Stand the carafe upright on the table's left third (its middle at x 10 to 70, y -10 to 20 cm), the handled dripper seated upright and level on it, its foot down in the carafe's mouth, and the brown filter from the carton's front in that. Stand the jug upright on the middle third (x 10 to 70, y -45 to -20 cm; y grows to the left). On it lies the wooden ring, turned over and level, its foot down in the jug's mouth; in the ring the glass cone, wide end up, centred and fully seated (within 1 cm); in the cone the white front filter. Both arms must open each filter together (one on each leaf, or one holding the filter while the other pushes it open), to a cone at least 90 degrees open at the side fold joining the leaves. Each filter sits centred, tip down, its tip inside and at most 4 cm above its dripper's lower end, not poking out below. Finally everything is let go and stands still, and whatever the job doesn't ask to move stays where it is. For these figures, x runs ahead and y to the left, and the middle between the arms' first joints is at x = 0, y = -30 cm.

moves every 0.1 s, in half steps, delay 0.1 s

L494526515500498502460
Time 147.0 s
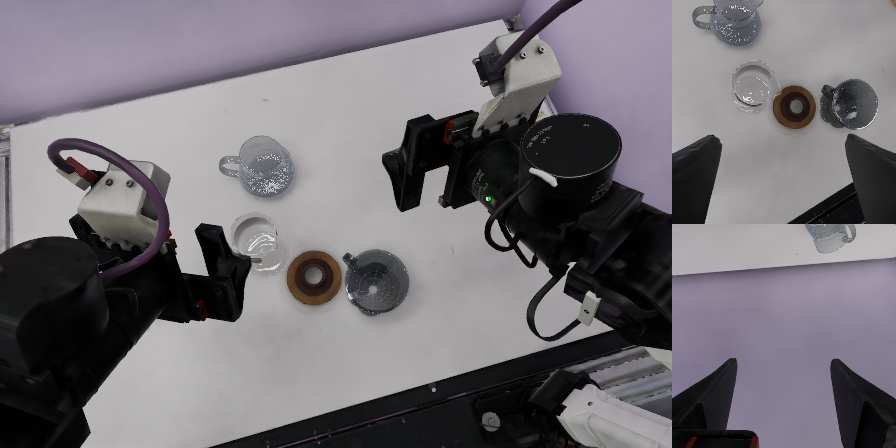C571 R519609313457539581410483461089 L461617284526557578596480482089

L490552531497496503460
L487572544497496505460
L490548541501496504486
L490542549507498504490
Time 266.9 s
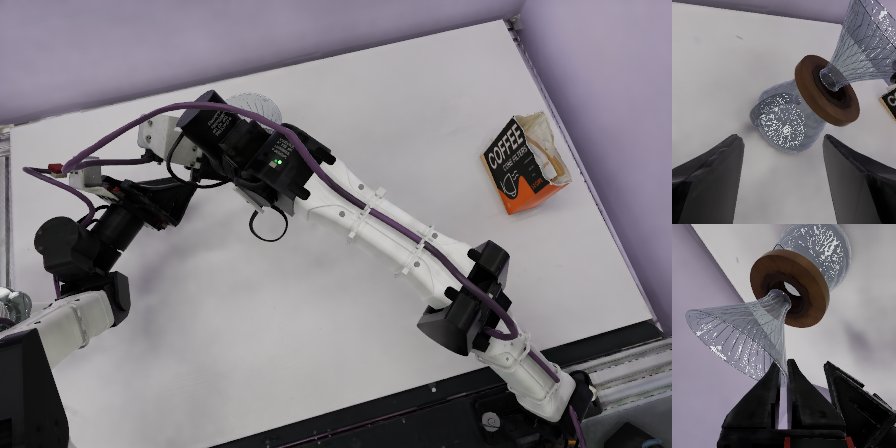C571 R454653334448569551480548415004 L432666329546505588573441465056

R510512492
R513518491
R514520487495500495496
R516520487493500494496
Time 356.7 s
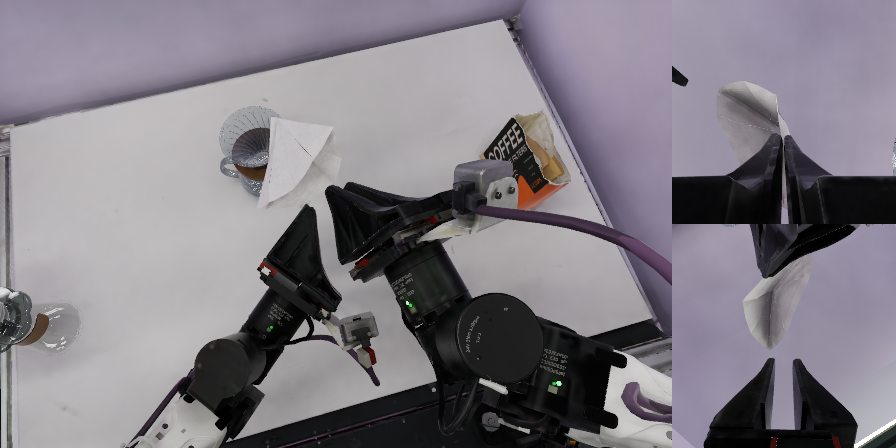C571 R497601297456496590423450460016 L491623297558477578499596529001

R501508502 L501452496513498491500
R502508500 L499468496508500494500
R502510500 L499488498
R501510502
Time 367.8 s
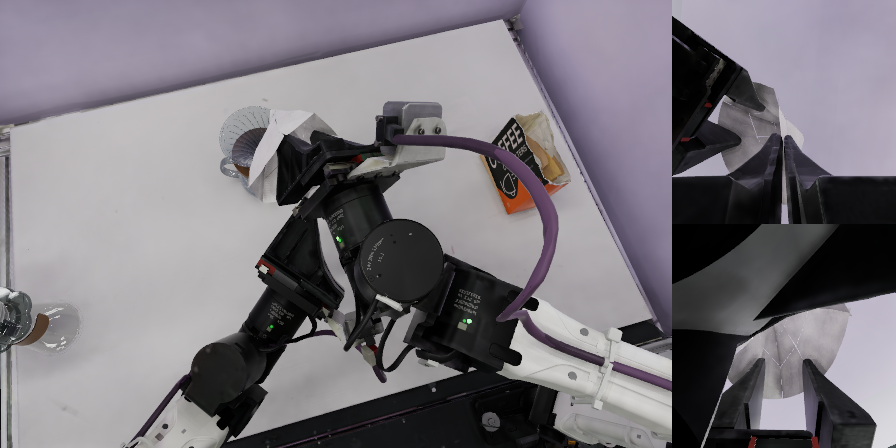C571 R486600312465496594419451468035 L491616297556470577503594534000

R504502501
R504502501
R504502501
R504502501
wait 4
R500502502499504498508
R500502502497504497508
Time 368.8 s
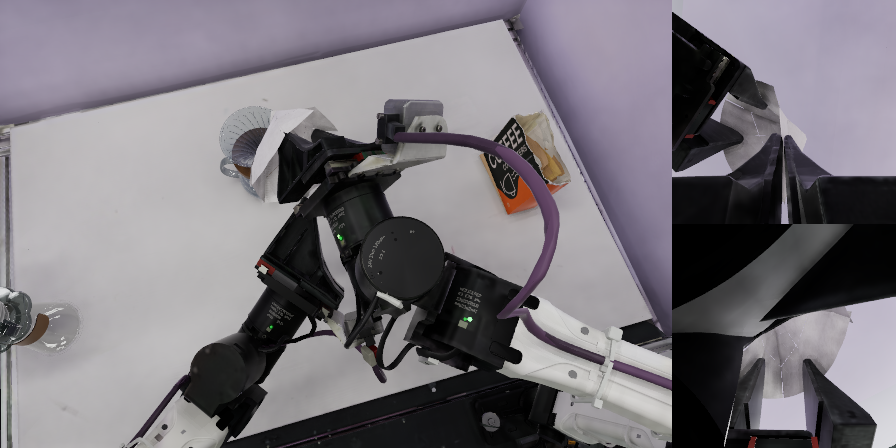C571 R486600312465496594419451468036 L491616297556470577503594534000

R499500504497506497506
R499500506496508499500
R499500506498508501500
R500500502498506501500
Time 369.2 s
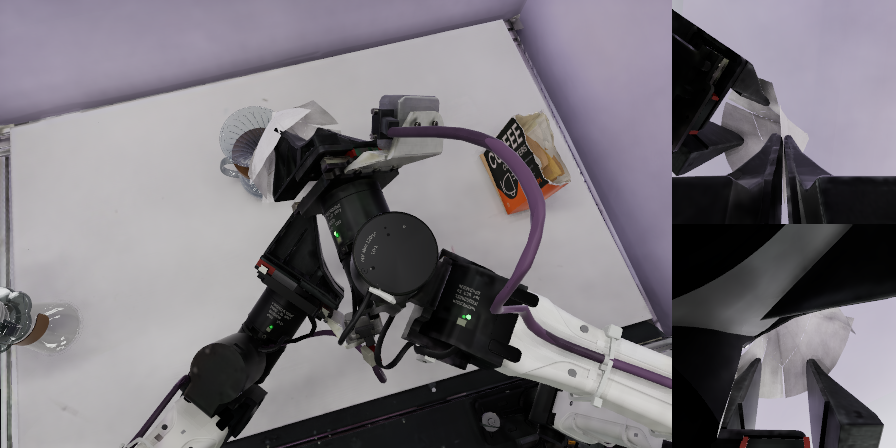C571 R486600313467499594417453470042 L491616297556470577503594534000

hold
hold
hold
hold
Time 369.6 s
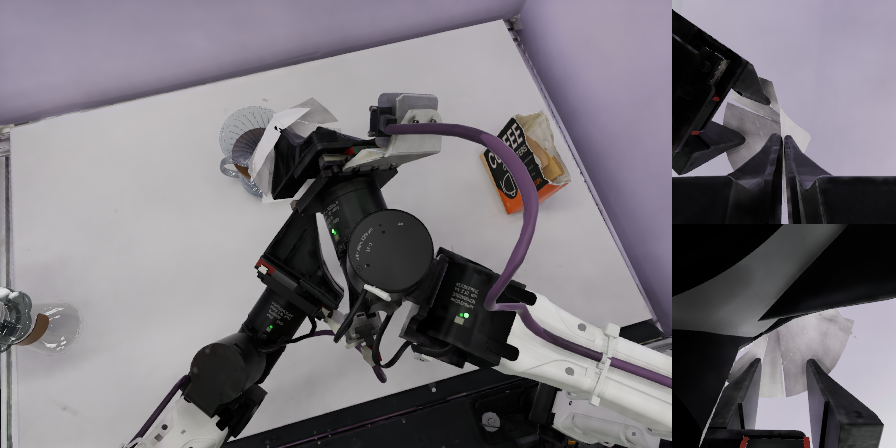C571 R486600313468499595417453471042 L491616297556470577503594534000

hold
hold
hold
hold
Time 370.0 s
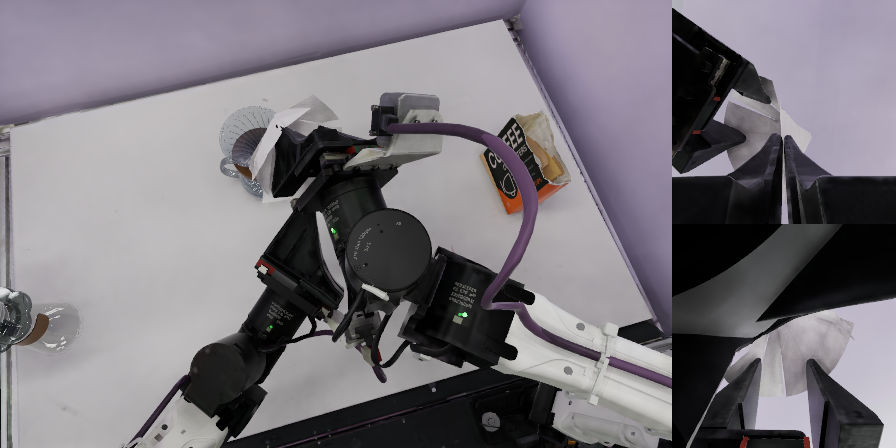C571 R486600314469499595417452473042 L491616297556470577503594534000

hold
R498498501500502500509
R497498503498504500509
R497500505496506499507
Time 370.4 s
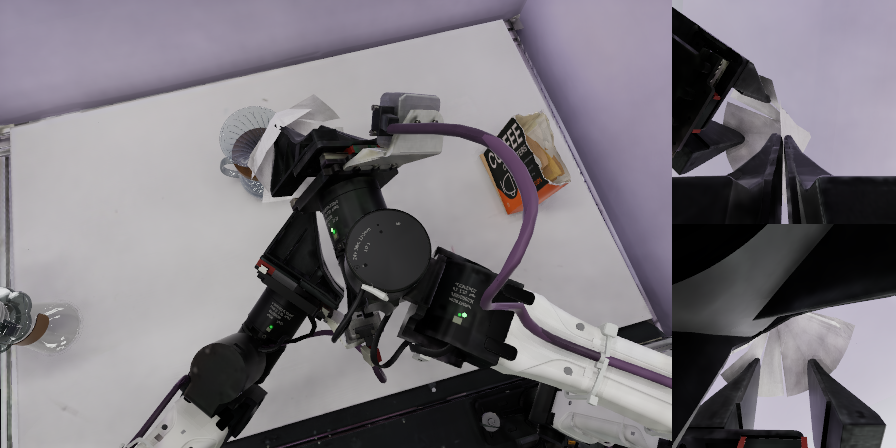C571 R486600314470499595417452473047 L491616297556470577503594534000

R500504508497508497500
R500504506496506499500
R501504504
R501504502
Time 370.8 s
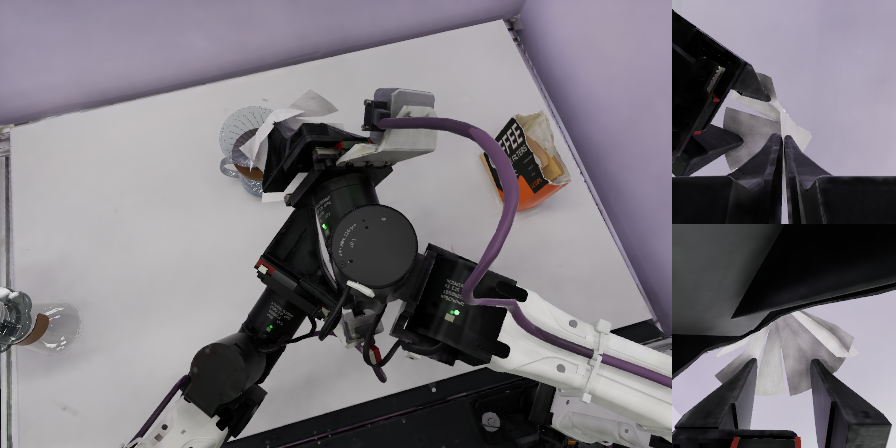C571 R486600314473501596415452477050 L491616297556470577503594534000

R501504502
R501504502
R502504500
R500504500
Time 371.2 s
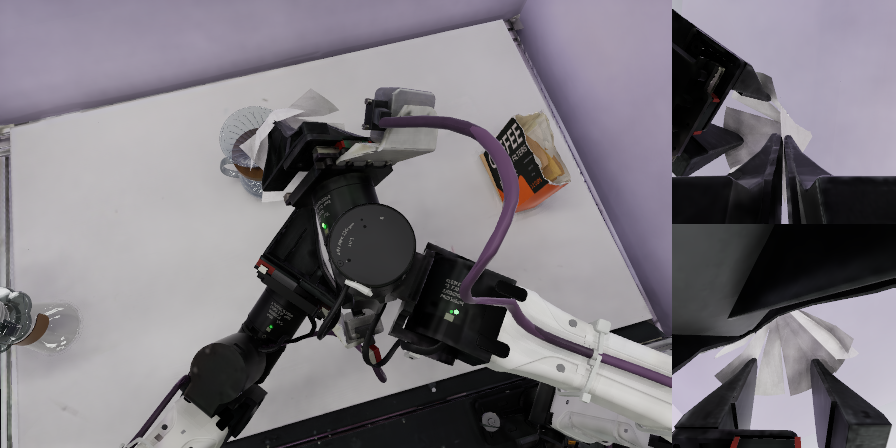C571 R486600314474501596416452477050 L491616297556470577503594534000

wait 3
R501504496502494499481
R500504492504490499481
R502504486508486502486
R503502482510482502500
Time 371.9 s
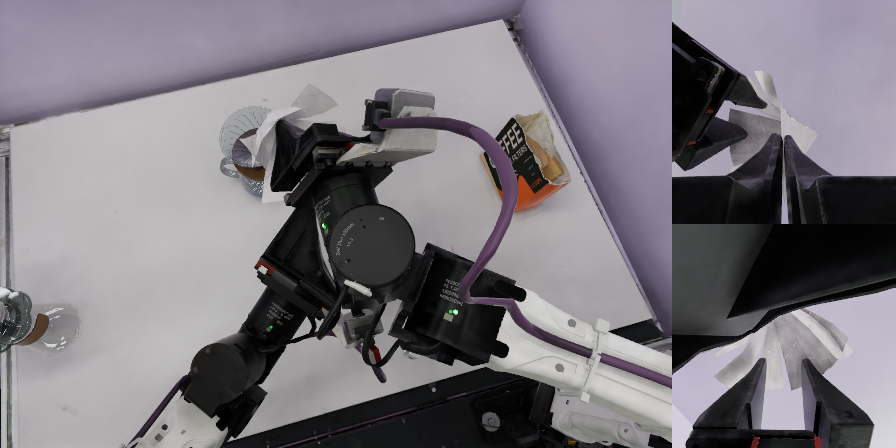C571 R486601314473501596415452477032 L491616297556470578503594534000

R504492483510482502500
R503478486509486506500
R502478490507490506500
R500486492505492503500
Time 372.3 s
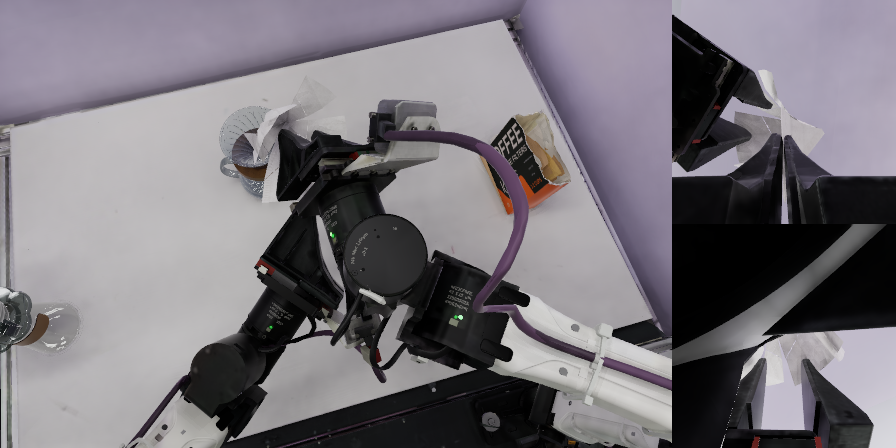C571 R486602313470499595417452473032 L491616297556470578503594534000

R500492494504492501500
R500492494504492501500
R501494494504492501500
R503494495
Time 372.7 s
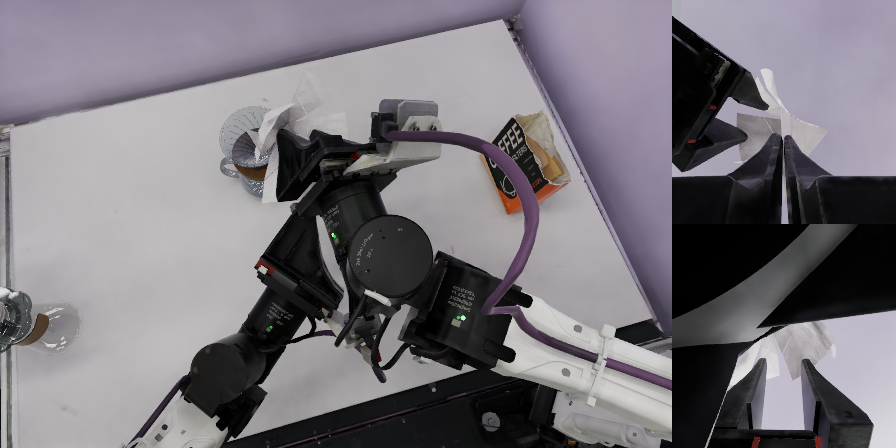C571 R486601313467498595418452471032 L491616297556470578503594534000

R501496496
hold
hold
R498506501
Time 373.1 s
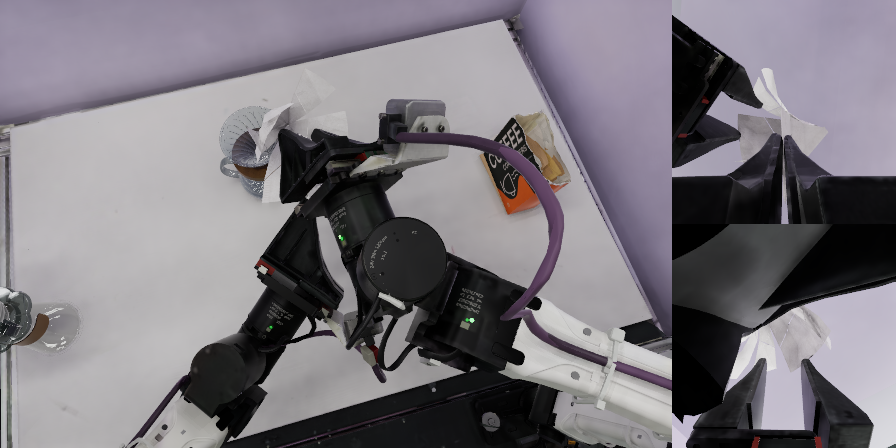C571 R486600312465496594419451468032 L491616297556470578503594534000

R500506502
R500506502
R500506502
R500506502
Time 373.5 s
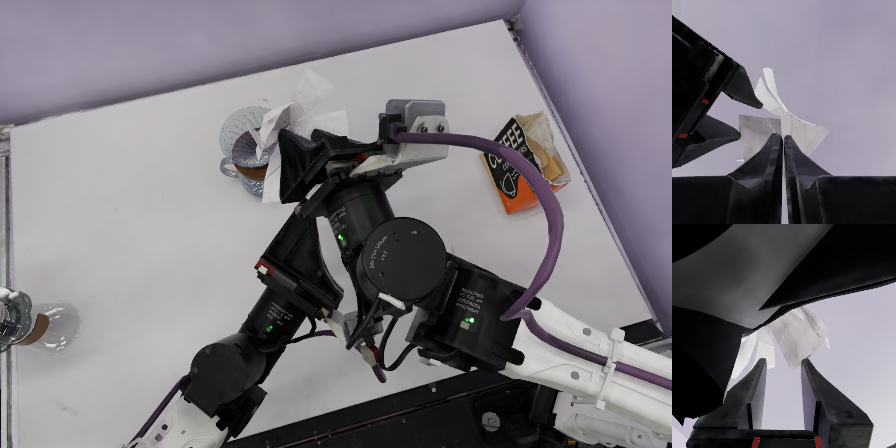C571 R486600312465496594419451468032 L491616297556470578503594534000

R500504502
R500504502
R500504502
R498504500
R498504500
R498504500
R498504500
R498504500
R498504500
R499506498499502498477
R499508496499502498477
R499508496498502500484
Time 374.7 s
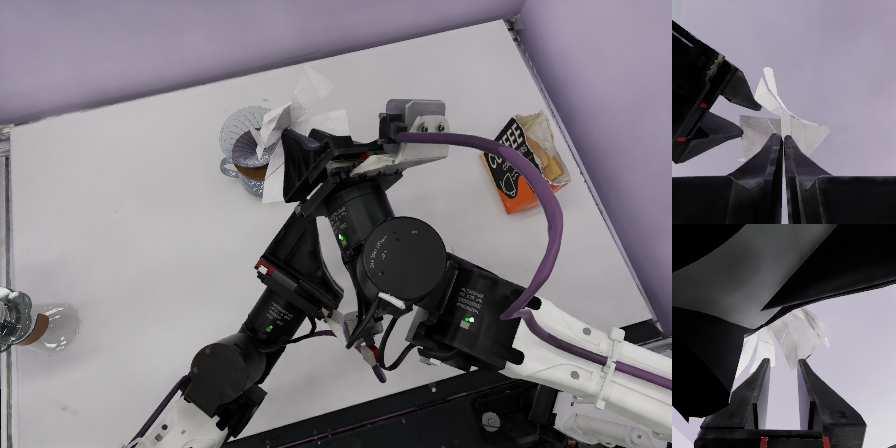C571 R487600312465496594419451468017 L491616297556470578503594534000

R499510496
R499510496
R499510496
R499506496
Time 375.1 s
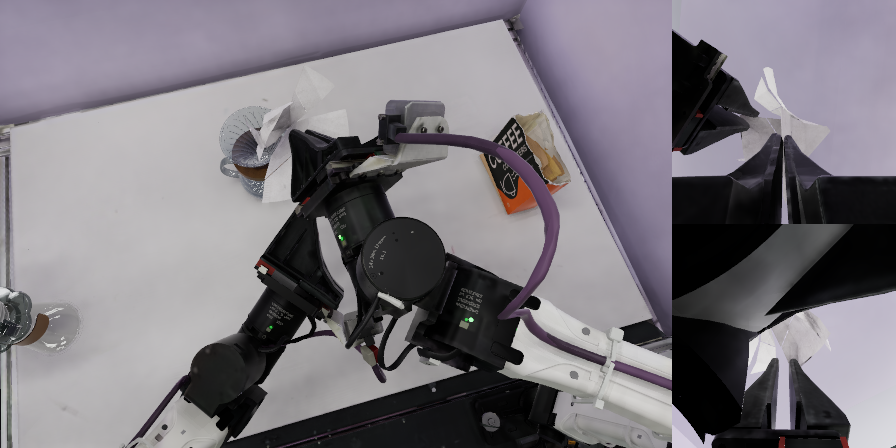C571 R487600312466497594418452468009 L491616297556470577503594534000

R499504496
R499504496
R499504496
R499504496
R499504498
hold
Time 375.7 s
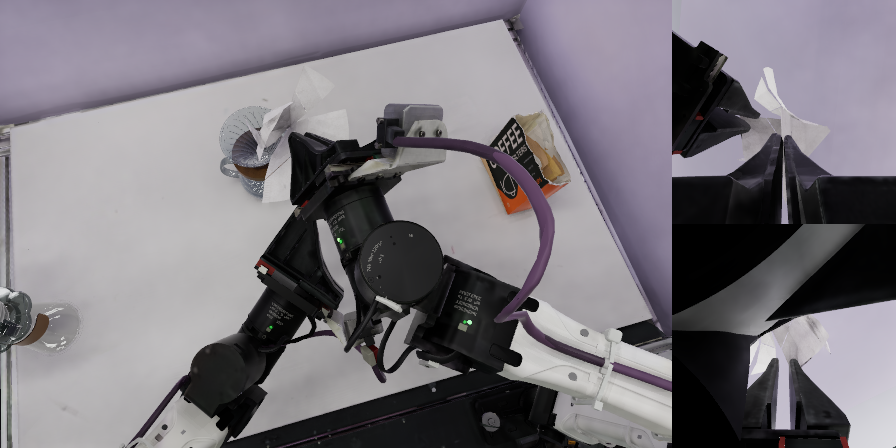C571 R486601312466497594418452469009 L491616297556470577503594534000

hold
hold
R511496488500500500491
R522492477500498498491
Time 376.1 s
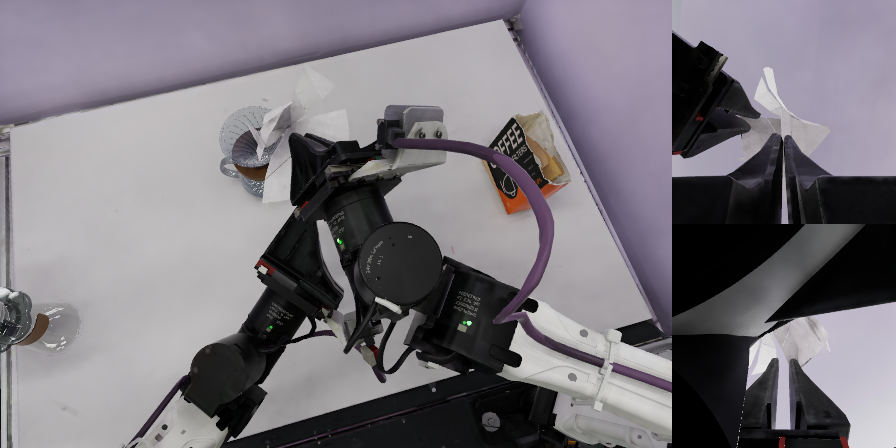C571 R487601311466497594418452469006 L491616297556470577503594534000

R548486467499494504500
R572470461499490512500
R592466478495476530500
R593470499490462541500
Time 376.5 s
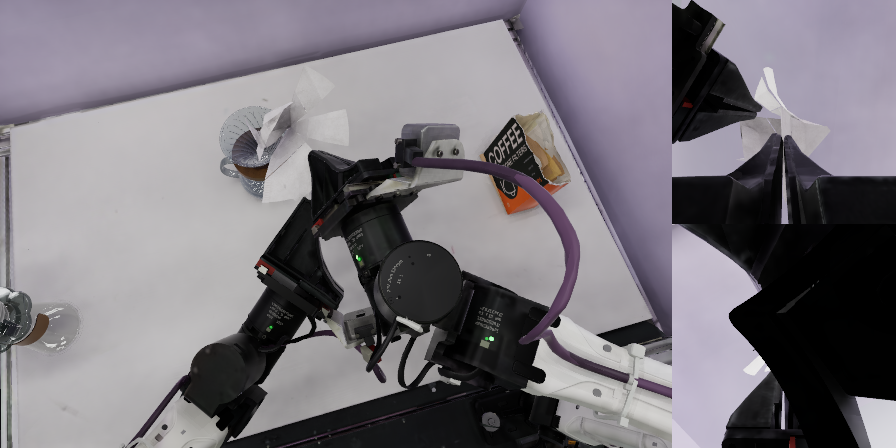C571 R492603307464499593419451468000 L491616297556470577503594534000

R584494519484452546500
R559510519482440547500
R521524507478428546500
R498524500477422548500
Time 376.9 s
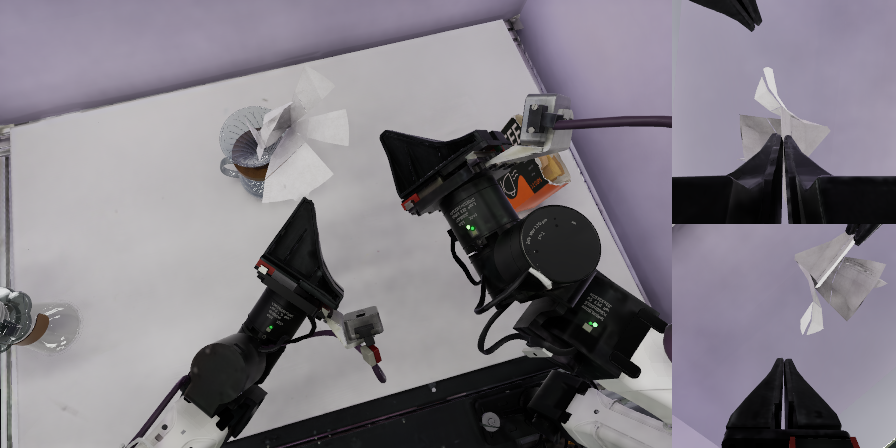C571 R511604314455497589434433465000 L491616297556470577503594534000

R475516492477418550500
R463514491479418550500
R452520494477420548500
R452522496478422546500
